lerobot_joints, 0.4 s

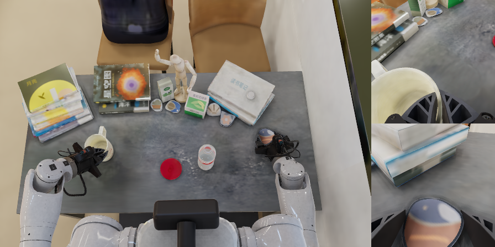R joints 68 62 -86 -93 20 17 12, 418 -321 8, 81 14 -57, 17 -99 0, 66. L joints 123 -45 -110 -106 -11 16 -54, 335 311 98, 49 -51 -71, -76 -64 -7, 9. Camera 13 -9 1305, 34 1 -94, -1 -100 -2
{"right_j1.pos": 67.7, "right_j2.pos": 62.5, "right_j3.pos": -85.6, "right_j4.pos": -92.7, "right_j5.pos": 20.3, "right_j6.pos": 16.5, "right_j7.pos": 11.6, "right_grip.pos": 74, "left_j1.pos": 123.5, "left_j2.pos": -45.1, "left_j3.pos": -110.3, "left_j4.pos": -105.9, "left_j5.pos": -10.6, "left_j6.pos": 16.2, "left_j7.pos": -54.0, "left_grip.pos": 10}

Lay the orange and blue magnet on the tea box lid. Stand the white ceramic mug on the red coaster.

{"right_j1.pos": 66.4, "right_j2.pos": 62.0, "right_j3.pos": -84.6, "right_j4.pos": -95.7, "right_j5.pos": 20.9, "right_j6.pos": 19.2, "right_j7.pos": 11.4, "right_grip.pos": 28, "left_j1.pos": 124.3, "left_j2.pos": -44.9, "left_j3.pos": -112.4, "left_j4.pos": -107.8, "left_j5.pos": -11.2, "left_j6.pos": 17.9, "left_j7.pos": -55.0, "left_grip.pos": 0}
